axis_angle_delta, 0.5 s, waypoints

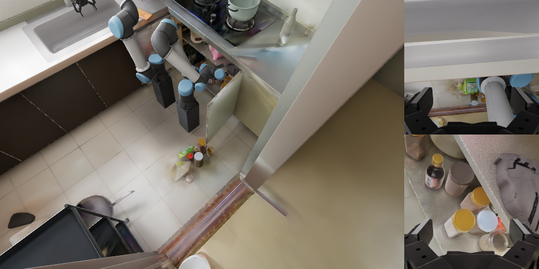R 359 -233 50, 53 37 -76, 82 -46 35, 85. L -247 527 496, 5 -46 -89, 100 -4 8, 85. Camera -623 -1073 1486, 30 33 -89, 75 -66 0

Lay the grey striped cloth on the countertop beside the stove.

right position: 7.1 0.2 -2.3; rotation: -0.26 -0.79 0.56 35.7
left position: 0.0 0.0 0.0
